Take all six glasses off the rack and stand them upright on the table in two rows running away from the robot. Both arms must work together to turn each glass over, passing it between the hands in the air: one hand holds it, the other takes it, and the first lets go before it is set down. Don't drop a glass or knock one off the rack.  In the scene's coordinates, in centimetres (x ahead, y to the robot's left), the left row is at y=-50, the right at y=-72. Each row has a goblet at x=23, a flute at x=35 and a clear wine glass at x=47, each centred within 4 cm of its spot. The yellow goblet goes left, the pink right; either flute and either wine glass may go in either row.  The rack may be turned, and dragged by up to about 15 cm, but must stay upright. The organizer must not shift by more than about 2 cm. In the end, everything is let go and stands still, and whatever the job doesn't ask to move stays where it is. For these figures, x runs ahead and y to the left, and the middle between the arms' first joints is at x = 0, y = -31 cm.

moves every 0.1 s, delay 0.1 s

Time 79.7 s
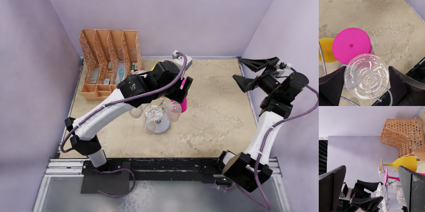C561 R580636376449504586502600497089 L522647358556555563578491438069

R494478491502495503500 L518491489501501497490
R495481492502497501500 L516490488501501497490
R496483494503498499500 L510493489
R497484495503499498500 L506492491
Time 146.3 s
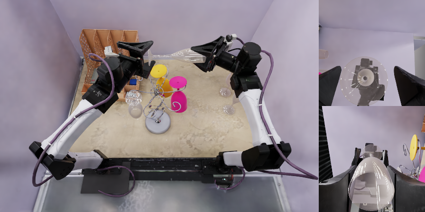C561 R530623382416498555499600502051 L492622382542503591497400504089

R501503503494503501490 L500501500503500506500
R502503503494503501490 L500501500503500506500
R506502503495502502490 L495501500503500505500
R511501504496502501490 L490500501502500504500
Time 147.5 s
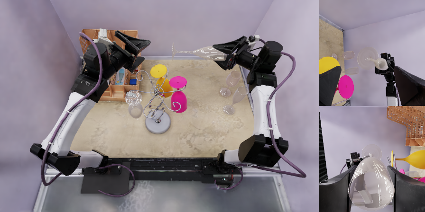C561 R555630392426506567508600500051 L486622385554510583536407488089

R522540523510509464490 L507529491512533538500
R520547523508509461490 L505526488514534535500
R518553519505506458490 L504523486517536531491
R516556515503504456490 L503522485518537528492
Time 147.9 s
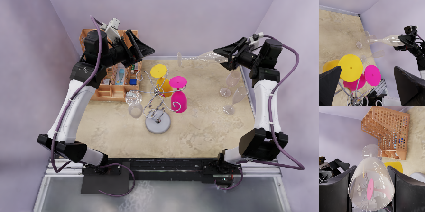C561 R563644400438525575542591505051 L487628385571524566561431461087

R511557507500499454490 L501520486520538524494
R509557501499496453490 L500518486521538521500
R509555495497492453490 L499517486522539517500
R508554490496489453490 L500515486523539513500
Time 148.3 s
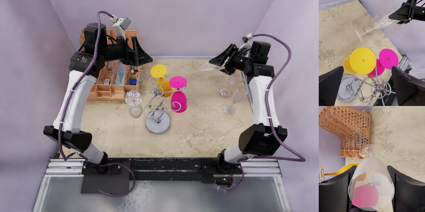C561 R563660401449546573570571504051 L486632384582530549557453433081

R507552486495486454490 L500513486524539508500
R505551482494483454490 L500512486525538505500
R501550479493481456490 L500510486526536500500
R497553477492481458490 L500508486526535496500
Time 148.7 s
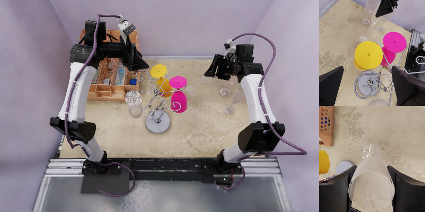C561 R562675396463568563592537513051 L486635384592529527534478409081

R493552478492484466490 L500511485523530493500
R491550479493488472490 L501512486520526491500
R493537486496493481490 L502514487513519492500
R495525492499496487490 L502513487508514493500
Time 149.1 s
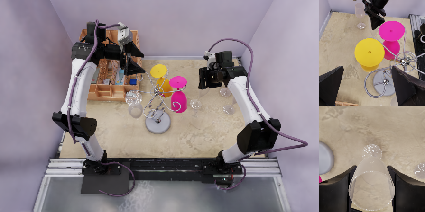C561 R556689389476582552595510529051 L485639383597522509509500400081

R497512499502499493490 L501505487505509495500
R497505503504500496490 L500500486503506495500
R497502503504500497490 L500495486502504496500
R497500503504500498490 L500495486500504496500
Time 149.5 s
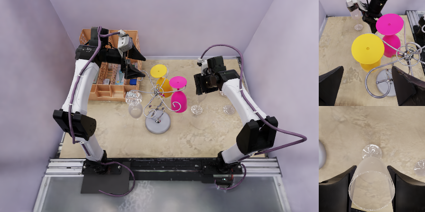C561 R555695386481585549595504531051 L485644382598520503502505400081

R499498502504500499490 L500493489500503497500
R500497502503500499490 L500495490499503497500
R500496502503500500490 L500496491498503497500
R500495502503500500490 L500496490497503497500
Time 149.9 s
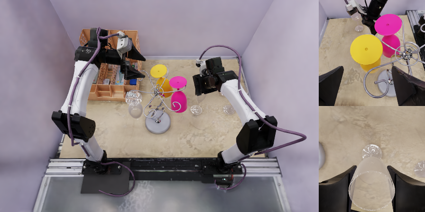C561 R554697386481585549595502532051 L485643381598519503501508400081

R500495502503500500490 L500496491497502498500
R500495501 L500497493498501498500
R501496501 L500499494
R500498500 L500500497
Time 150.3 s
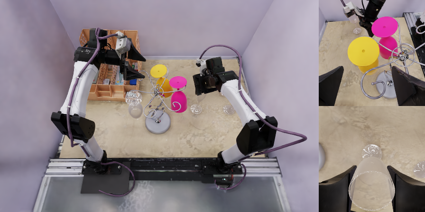C561 R554696387481584551595502531051 L485642380599517501500507400081

hold
L500500503
L500501503
L500501503
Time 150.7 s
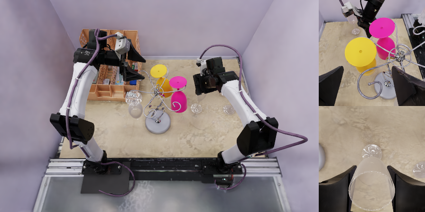C561 R554695387481583552595502531051 L485642379599516501500506400081

L500501503
L500501502
L500502502
L500501502
L500502502
L500502502
L500502502
L500502502
L500501502
L500501502
L500501502
hold
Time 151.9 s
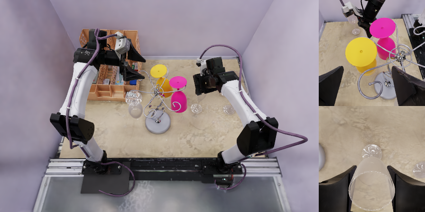C561 R554695387481583552595502531051 L485642379599516501500506400081

hold
hold
hold
hold
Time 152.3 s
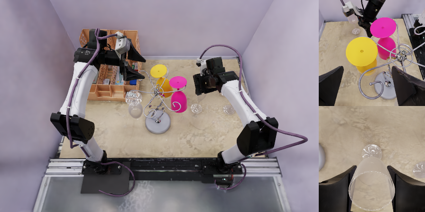C561 R554695387481583552595502531051 L485642379599516501500506400081

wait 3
R500503500
R500506500
R500507500
R500508501
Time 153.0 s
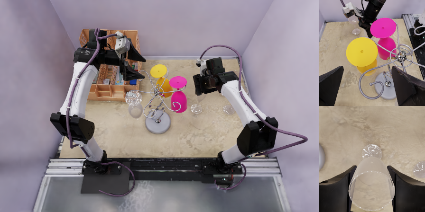C561 R554697386482584551595502531051 L485642379599516501500506400081

R500507502
R499506503
R499506503
R500500500 L500500500
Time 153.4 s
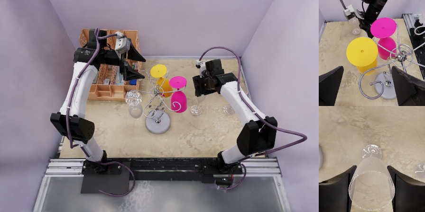C561 R554698387481584551595502531051 L485642379599516501500506400081

R500500500
hold
hold
R501500499499500500538 L500510500
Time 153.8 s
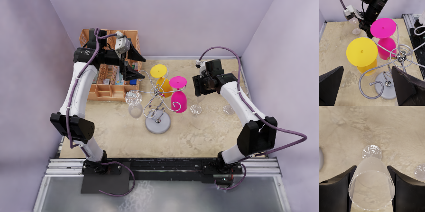C561 R554698387481583552595502532051 L485642379599516501500506400081

R501500499499500500538 L500518499
R500500499499500500536 L500528499
L500531498
R501489497 L499521497506500499500
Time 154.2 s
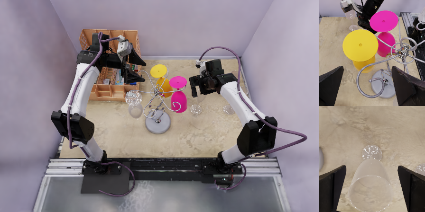C561 R554698387481583552595502532088 L485652380598518500500499400081

R502478494 L499513497508500498500
R503464492 L500505498509500498500
R502455494 L500501498508500498500
R503456493 L500498498507500499500
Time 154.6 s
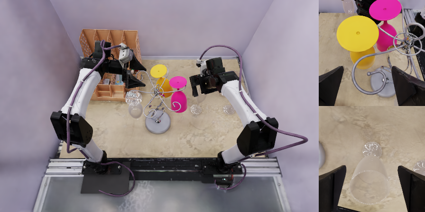C561 R554694386482584551595502532088 L485657379598517500500501400081

R503464490 L500497497506500499500
R503477491 L500497496505500499500
R503481491 L500497495504500499500
R503482493 L500497495504500499500
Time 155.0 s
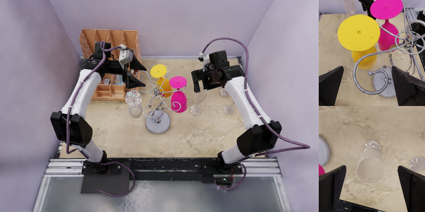C561 R555684384481584551595502532088 L485657380599517501500504400081

R502480495 L500497495503500499500
R501480497 L500497495
R501483497 L500496496
R501485497 L500497498
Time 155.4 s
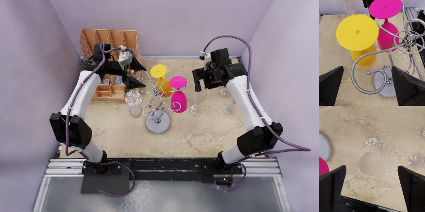C561 R555680383481584551595502532088 L485657379599516502501506400081

R501485498
R501486499 L501503500
R500489500 L501503500
R500493501
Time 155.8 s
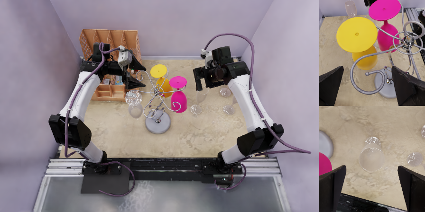C561 R555677382481583552595502532088 L485657379599516502501507400081

R500496501
R500496502
R500495502
R499495503
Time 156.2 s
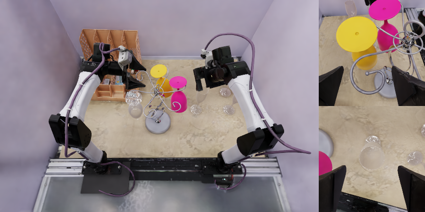C561 R555677382482584551595502532088 L485657379599516502501507400081

R499496503
R500498502
hold
hold
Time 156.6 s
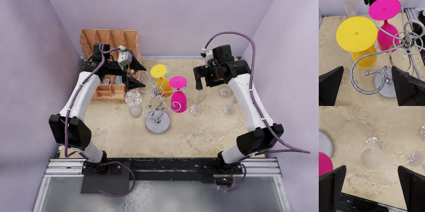C561 R555676382481584552595502532088 L485657379599516502501507400081

hold
L500500500500501500460
L500500500500501500460
L500500500500501500460
L500500500500500500460
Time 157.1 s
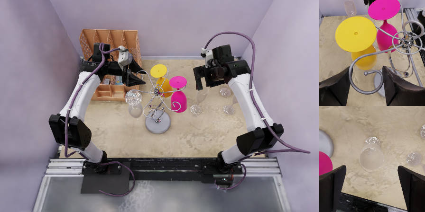C561 R555676382481584552595501532088 L485657379599516501500507400049

L500500501500500500460
L500500501500500500460
R501497499 L499500500500498500490
R501493497 L497500499500496500490
R504486496501503504500 L495500497500492500490
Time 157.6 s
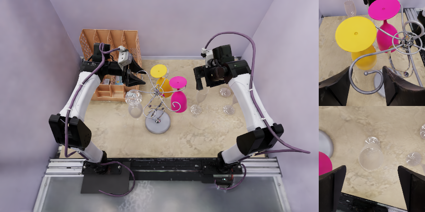C561 R556675382482584552595501532088 L485657379599516502500507400049

R505481496502505507500 L492500495500489500490
R507479497502510514500 L489501494500485501490
R505476498503513519500 L489500494500483501490
R503472500505516526500 L488500494500480501490
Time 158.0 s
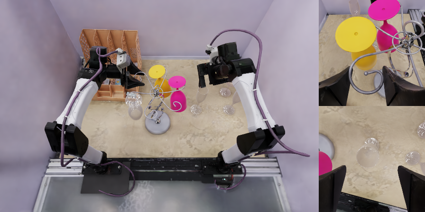C561 R559672383480582554597508525088 L483657376598516511510507401049

R501467503507518531500 L487500495500478500490
R499462507510519535500 L487500494500475500490
R498462511511519538500 L486500495500474500490
R498465512510518540500 L487500494500472500490
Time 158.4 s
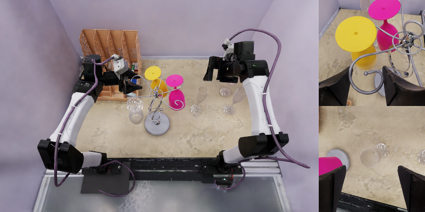C561 R563664385473573562596528508088 L479657372595517527526507404049

R499468512509516541500 L487500494500471499490
R501466511509514541500 L488500492501469499490
R502463509510512541500 L487500492501468499490
R504459504511510541500 L487500492501467499490
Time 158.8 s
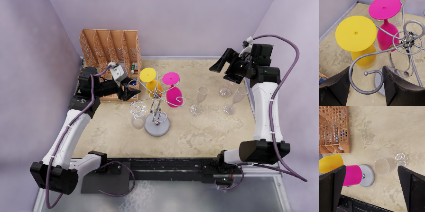C561 R568655388464555575577563492088 L477657365585518550550507414049

R505457500511508541500 L486500494501466499490
R507456494511505540500 L485501494501464499490
R508456489511502540500 L484501495501463499490
R508459482510499538500 L482502497501461499490
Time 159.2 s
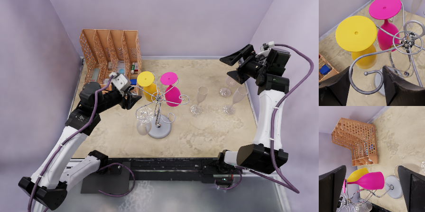C561 R573646389459537584553584489088 L477656359573518565565507425049

R507461475510496537500 L481502498501460499490
R503465471508493533500 L480502500501459499490
R500469468507491529500 L478503501502458499490
R496475470505490523500 L477501501502457499490
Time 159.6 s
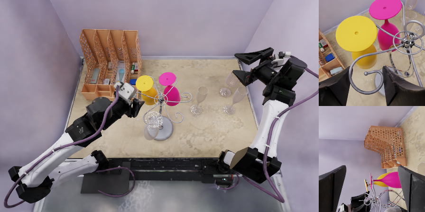C561 R580637383454515588521598494088 L479656351557519580580508441049

R494483472504490518500 L476499501503457499490
R492488477502491513500 L477498502503458499490
R491493481501492510500 L476497501503459500490
R491495486500494507500 L474497501504461500490
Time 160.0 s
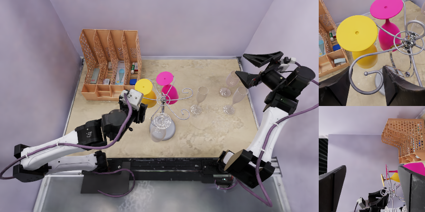C561 R580630376448503585504600499088 L482657347535519592593508464049

R492499489499495506500 L473497499504463500490
R493501492499496504500 L474498498505467500490
R495503494499497503500 L475499497505470501490
R496505496499498503500 L476499497505475501490
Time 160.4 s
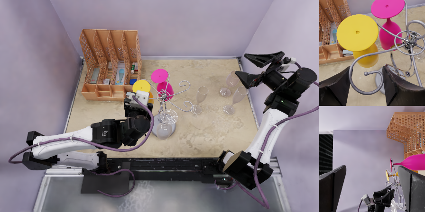C561 R579628374445501584501600499088 L483657346513521597599508485049

R497505497 L478499497506480502490
R497506497 L477498499506485502490
R497506497 L477498500506490502490
R497507497 L479498501506494503490
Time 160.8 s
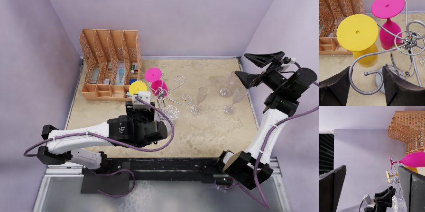C561 R579628374445500583500600499088 L482657344497521598600506502049

R498505498 L484498501505496504490
R499503499 L486497501505497505490
L488497501505498505490
L490497501504499506490
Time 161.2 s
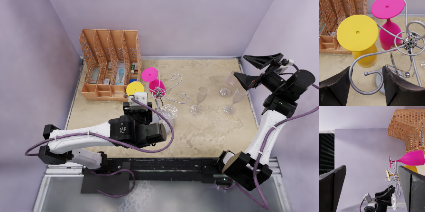C561 R578629373444500583498600499088 L480657344495519598600503505049

L492497502504499506490
L493497502503499506490
L494498501502499505490
L496498501501500504490
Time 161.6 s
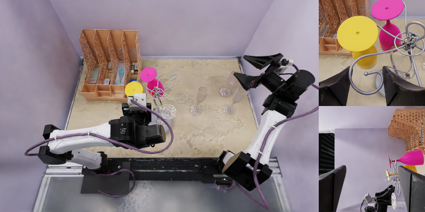C561 R578630373444500583498600499088 L479657344494516598600505506049

L498499501
hold
hold
hold
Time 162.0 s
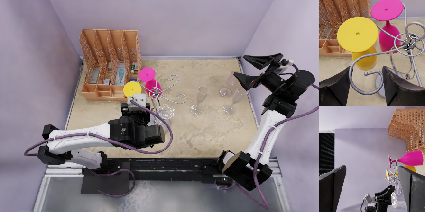C561 R578630373444500583498600499088 L477656344493515599600508506049

hold
hold
hold
hold
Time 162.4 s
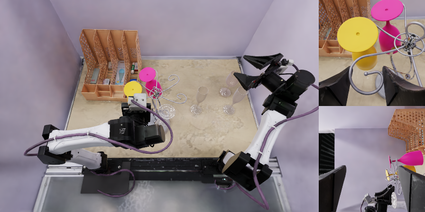C561 R578630373444500583498600499088 L478656344493515599599508506049

hold
L500500500499500500532
L500500500499500500532
L500500500499500499530
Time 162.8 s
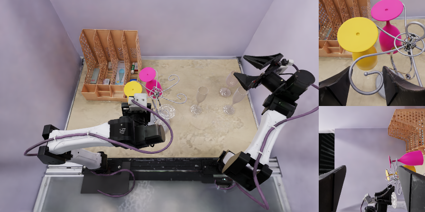C561 R578630373444500583498600499088 L477656345493515599599512505063

L504500500500500494500
L505500499500499492500
L505500499500499492500
L505500499500500493500
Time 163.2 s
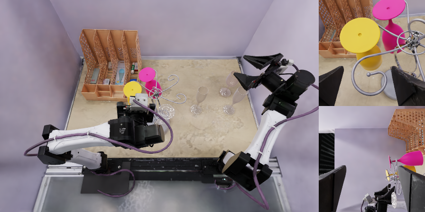C561 R578630373444500583498600499088 L476657345492515599599515506080

L506495500500500495500
L506490500500500496500
L506480501498500496509
L505472503497500496509
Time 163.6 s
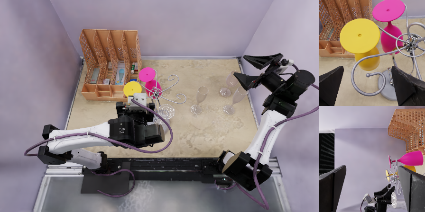C561 R578630373444500583498600499088 L477654345492515599599509506082

L499472512489500497507
L494478520481501498500
L492486529478508500500
L499491531477516500500
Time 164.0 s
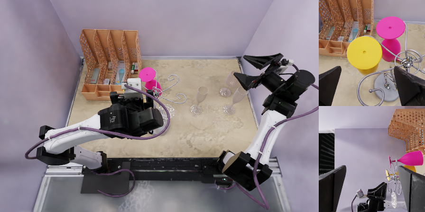C561 R578630373444500583498600499088 L474644350488522597599503511088

L506495528484523502500
L511488525490527500500
L516485518497527499500
L516487514501524498500
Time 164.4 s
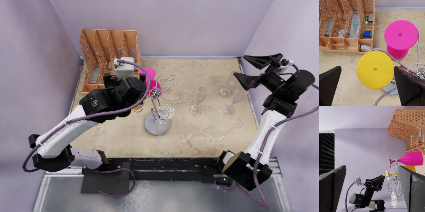C561 R578630373444500583498600499088 L469643360495538592600505503088

L518492509502520499500
L518497507502516499500
L517498505502513498500
L515499504502510498500
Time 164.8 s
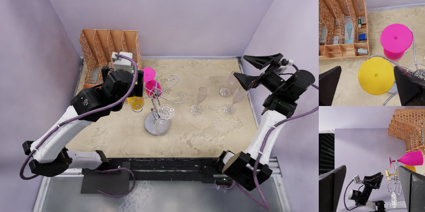C561 R578630373444500583498600499088 L469642363506539592599506491088

L513498502502508497500
L512495501502507496500
L511495501502506496500
L511496501502505496500
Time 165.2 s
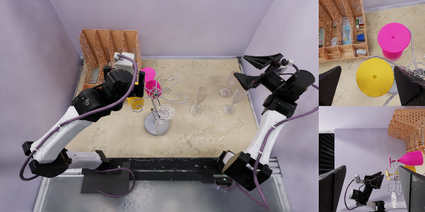C561 R578630373444500583498600499088 L470642363509539592599507487088

L510496501502505496500
L509496501502504497500
L506497500501503498500
L504497500
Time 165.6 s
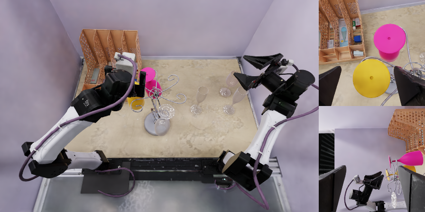C561 R578630373444500583498600499088 L472642363513537592599505484088

hold
hold
hold
hold
